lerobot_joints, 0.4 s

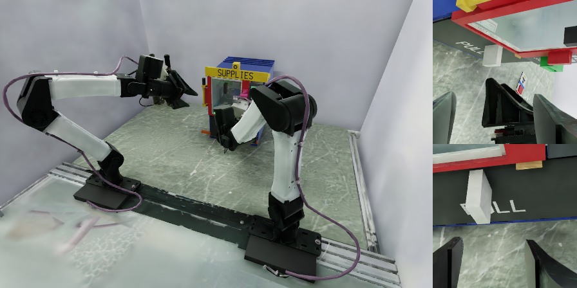R joints 52 99 41 40 45 24, 350 -40 122, 97 8 -22, 4 -98 -19, 43. L joints -29 59 45 -9 -8 -62, 311 130 250, 87 -31 -37, 13 -59 80, 56. Camera -447 -266 627, 77 29 -58, 35 -94 0
{"right_j1.pos": 51.9, "right_j2.pos": 99.3, "right_j3.pos": 41.1, "right_j4.pos": 40.2, "right_j5.pos": 45.4, "right_j6.pos": 23.9, "right_grip.pos": 50, "left_j1.pos": -28.8, "left_j2.pos": 58.7, "left_j3.pos": 45.5, "left_j4.pos": -9.2, "left_j5.pos": -8.4, "left_j6.pos": -62.0, "left_grip.pos": 64}

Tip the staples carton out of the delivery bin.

{"right_j1.pos": 56.3, "right_j2.pos": 107.9, "right_j3.pos": 46.3, "right_j4.pos": 44.4, "right_j5.pos": 52.9, "right_j6.pos": 13.3, "right_grip.pos": 49, "left_j1.pos": -22.3, "left_j2.pos": 56.6, "left_j3.pos": 51.7, "left_j4.pos": -30.0, "left_j5.pos": 1.1, "left_j6.pos": -46.7, "left_grip.pos": 65}
